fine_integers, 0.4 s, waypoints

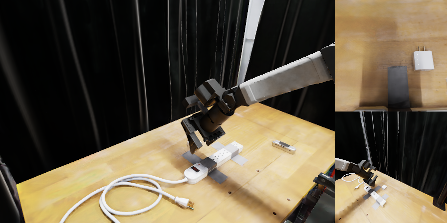R 541 44 87, 57 -1 -82, -2 -100 -1, 74. Camera 153 521 543, 68 -57 -47, -64 -77 1
54107,4449,8748,-29961,377,-9388,7400

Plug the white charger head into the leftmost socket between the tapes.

58732,-609,9169,-29445,-192,-10781,7400
